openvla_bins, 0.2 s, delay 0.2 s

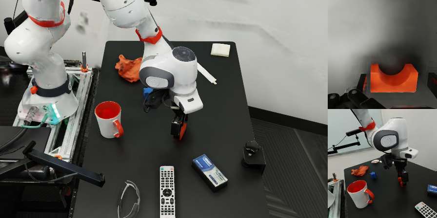R 60 73 1424, -1 69 72, 34 -68 65, 88. Camera 1079, 0 -70 -71

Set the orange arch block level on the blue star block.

128 128 128 128 128 128 255
